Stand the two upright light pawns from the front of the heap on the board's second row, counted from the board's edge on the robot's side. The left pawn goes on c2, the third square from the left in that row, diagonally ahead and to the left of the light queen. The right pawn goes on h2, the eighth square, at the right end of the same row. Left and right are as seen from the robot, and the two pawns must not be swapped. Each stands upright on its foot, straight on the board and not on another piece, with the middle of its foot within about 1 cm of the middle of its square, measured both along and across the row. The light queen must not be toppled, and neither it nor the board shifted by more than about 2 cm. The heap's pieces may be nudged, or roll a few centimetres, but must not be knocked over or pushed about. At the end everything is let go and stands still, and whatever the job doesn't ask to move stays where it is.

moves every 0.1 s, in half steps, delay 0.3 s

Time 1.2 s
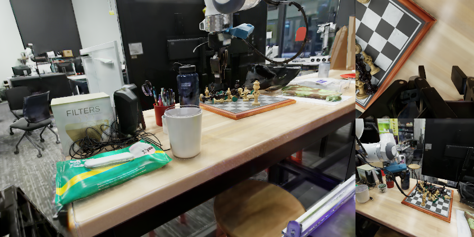C518 R540525438505598518458518411041e615424343

R517500587491460502500
R514498576493464500500
R518498584493462500500
R520498587490458500500
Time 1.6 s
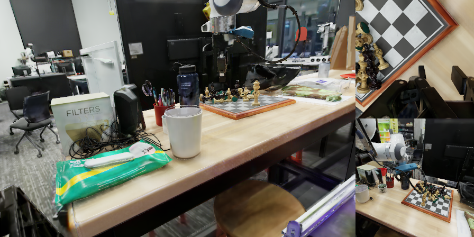C518 R544525448503599515475515404041e613425348

R516498575490464500500
R522498581490464500500
R523498585489460498500
R520496575490464497500
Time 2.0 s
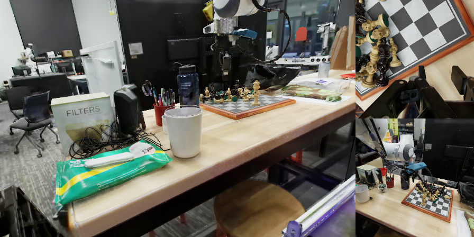C518 R549526460500599512496512401041e611426356

R522498581489462498500
R523500585489460498500
R519498576490464500500
R517512570490466500500
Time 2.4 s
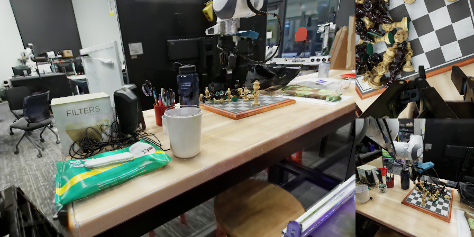C518 R553526469500600509512509401041e608427362

R511522559490468500500
R507526550490470500500
R505526544493474500500
R503516535494480502500
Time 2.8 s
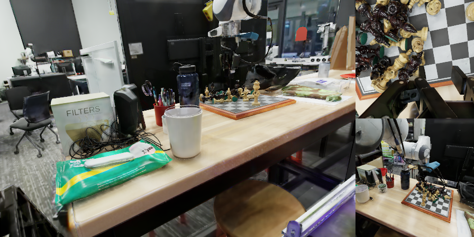C518 R558528479500600505529505405041e606430370

R501512524494484502500
R499510518494486502500
R497508512497486502500
R496510511497488502500
